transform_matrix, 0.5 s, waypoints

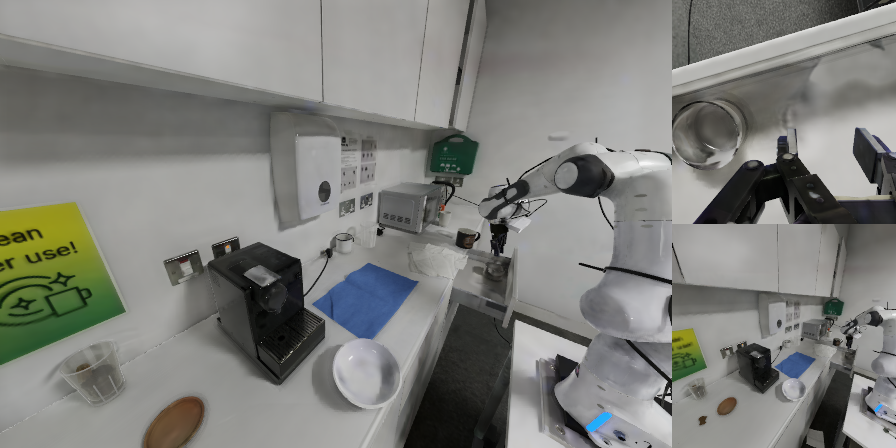R 547 277 27, 3 -21 -98, -97 24 -8, 45. Camera -706 290 544, 71 61 -36, 65 -76 0
matrix: -0.249 -0.968 0.032 0.547 -0.948 0.237 -0.212 0.277 0.197 -0.083 -0.977 0.027; gripper: 0.045

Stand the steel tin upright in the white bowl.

matrix: -0.155 -0.988 -0.002 0.656 -0.988 0.155 0.001 0.282 -0.001 0.002 -1.000 -0.050
